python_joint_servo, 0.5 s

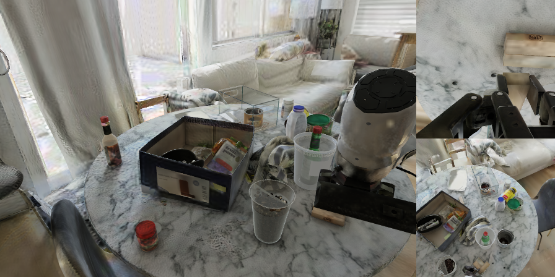R joints -2 -18 16 -174 -55 149 130, 295 0 91, 17 -46 -87, 92 39 -2, 25. Camera 120 519 491, 71 -53 -46, -62 -79 -3
arm.servo_j([-0.026, -0.315, 0.281, -3.036, -0.961, 2.603, 2.274])
arm.gripper.move(0.025)

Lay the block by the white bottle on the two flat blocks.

arm.servo_j([-0.105, -0.088, 0.321, -2.942, -1.240, 2.632, 2.560])
arm.gripper.move(0.000)
